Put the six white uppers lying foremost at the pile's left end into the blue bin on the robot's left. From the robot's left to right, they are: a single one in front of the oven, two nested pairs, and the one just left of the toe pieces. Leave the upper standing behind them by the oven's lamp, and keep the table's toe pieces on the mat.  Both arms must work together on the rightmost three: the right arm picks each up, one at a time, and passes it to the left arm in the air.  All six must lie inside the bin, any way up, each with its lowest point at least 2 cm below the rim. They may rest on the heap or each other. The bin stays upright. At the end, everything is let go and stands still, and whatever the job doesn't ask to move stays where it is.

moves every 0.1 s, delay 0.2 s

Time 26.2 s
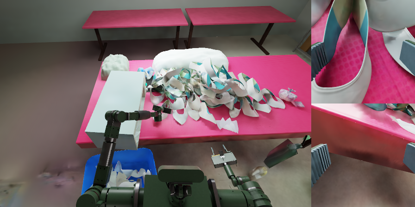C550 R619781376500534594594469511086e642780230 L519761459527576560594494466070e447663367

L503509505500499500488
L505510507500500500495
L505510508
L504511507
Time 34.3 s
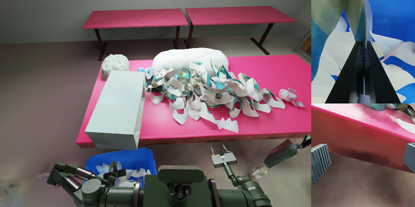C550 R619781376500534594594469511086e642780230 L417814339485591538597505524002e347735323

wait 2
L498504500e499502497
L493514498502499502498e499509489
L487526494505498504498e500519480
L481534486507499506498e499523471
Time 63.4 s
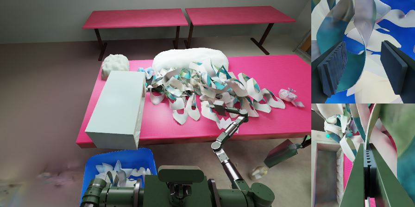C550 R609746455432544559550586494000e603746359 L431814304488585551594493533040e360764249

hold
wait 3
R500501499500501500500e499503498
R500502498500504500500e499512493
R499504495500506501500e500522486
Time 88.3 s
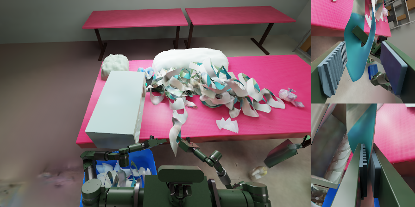C550 R536752384441528576567570526005e631791301 L513732369583537542549416476040e379749347

hold
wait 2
L511505508e511503504
L534515522499499499500e531511509
L539517522e535513509
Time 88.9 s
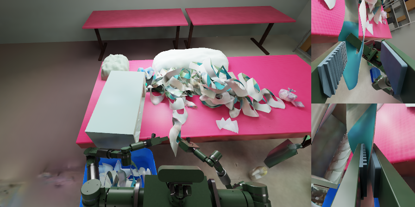C550 R536752384441528576567570526005e631791301 L518733373583536543549416476040e386748352

L519509509e518506504
L504501500
hold
hold
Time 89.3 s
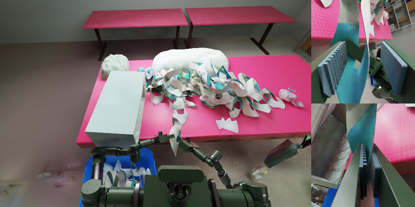C550 R536752384441528576567570526005e631791301 L526736376583536542549416476040e393750353

hold
L500500500500500500460
L500500500500500500460
L500500500500500500477
L500500500500500500495
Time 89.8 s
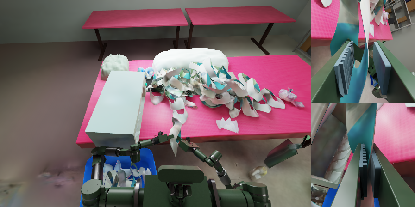C550 R536752384441528576567569526005e631791301 L526736376583536542549416476005e393750353

hold
hold
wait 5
R500500500500500500532
R500500500500500500532
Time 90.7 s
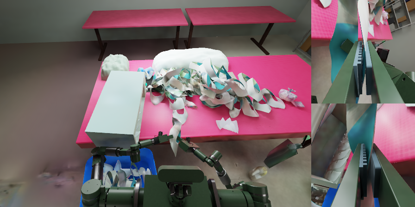C550 R536752384441528576567570526005e631791301 L526736376583536542549416476003e393750353

R500500500500500500519
hold
hold
hold
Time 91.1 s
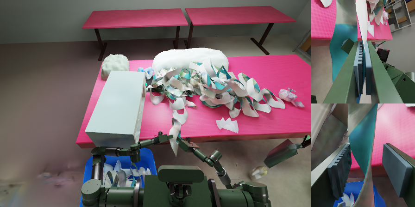C550 R536752384441528576567570526036e632790301 L526736376583536543549416476003e393750353

R513490494
R525481487
R524482488501500500540
R520485491500500500540
R511492495500500500534
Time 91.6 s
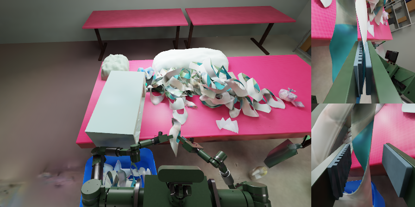C550 R543746379441528576566570526053e635789302 L526736376583536543549416476003e393750353

R503498499500500500514
hold
hold
hold
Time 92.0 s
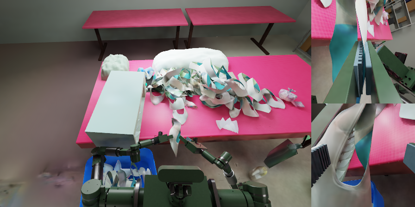C550 R546743378441528576566570526086e638788303 L526736376583536543549416476003e392751353

hold
L499502500e500502498
L494509500500498500497e497509492
L488517499500496500497e492517483
L482524497500495500497e487524473
L476532495500494500497e482530462
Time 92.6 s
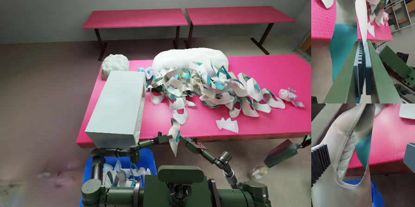C550 R546744378441528576566570526086e638788303 L523739376582536545549416477003e390755348

L472538490500494501497e478532452
L468542485500493502497e476531444
L465542478500493502497e475528437
L462542472500493504497e473523430
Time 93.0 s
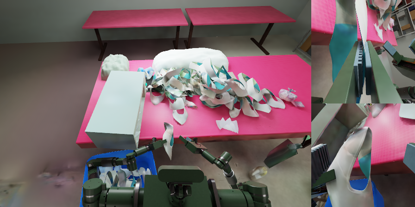C550 R546744378441528576566570526086e638788303 L511754373577536553552417481003e381766329

L461540466500493505497e473516428
L462536460500493505497e473508425
L462530456500495506497e473499425
L465524454500496507497e474491429
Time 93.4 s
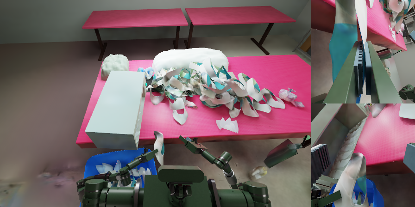C550 R546744378441528576566570526086e638788303 L495770359568539561559421485003e370773300

L468518454500497507497e477485434
L471511455500498507497e478479440
L475506458499499506497e480476448
L479502463500500505497e482474457
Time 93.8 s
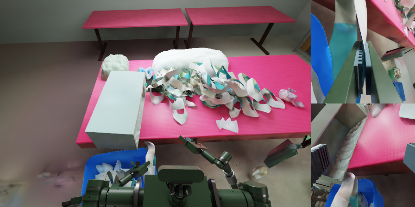C550 R546744378441528576566570526086e638788303 L480777341561545565568427487003e359768273

L483500468500500505497e485475465
L486498475500500504497e489480474
L491498482499501503497e492484482
L495498490e496491490
